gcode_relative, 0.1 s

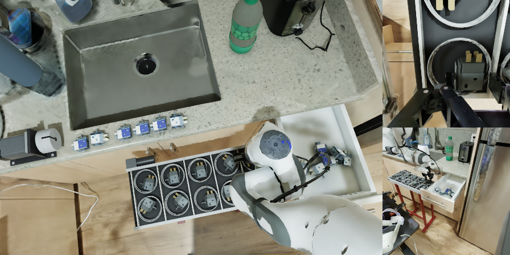R 584 24 -109, 8 1 -100, -15 99 0, 52. Camera 444 181 850, 26 5 -97, -4 -100 -6

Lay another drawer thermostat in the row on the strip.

G91 G1 X1.7 Y-10.7 Z15.5 A0.0 B0.0 C0.0 S50.9
